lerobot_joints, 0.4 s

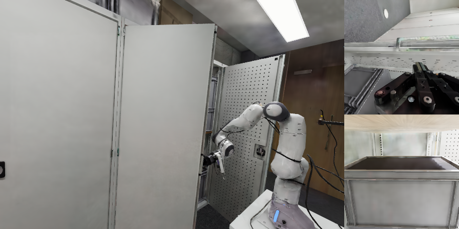R joints -9 4 22 -148 105 119 -57, 447 290 416, 23 92 -31, 16 28 95, 1. Camera -156 972 854, 81 -58 -8, -57 -82 9
{"j1.pos": -9.4, "j2.pos": 4.2, "j3.pos": 22.0, "j4.pos": -147.5, "j5.pos": 104.9, "j6.pos": 118.7, "j7.pos": -57.1, "grip.pos": 1}

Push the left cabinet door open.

{"j1.pos": -7.9, "j2.pos": 2.0, "j3.pos": 23.3, "j4.pos": -147.4, "j5.pos": 102.8, "j6.pos": 121.0, "j7.pos": -53.6, "grip.pos": 1}
